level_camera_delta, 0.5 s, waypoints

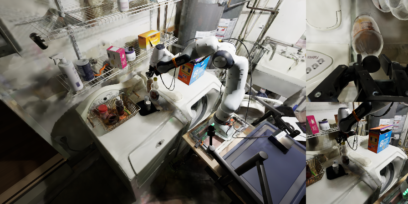R -8 815 1054, -21 96 21, -71 0 -71, 35. Camera 988, 2 74 67, 100 -2 0

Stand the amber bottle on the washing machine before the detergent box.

R593394541500500500465
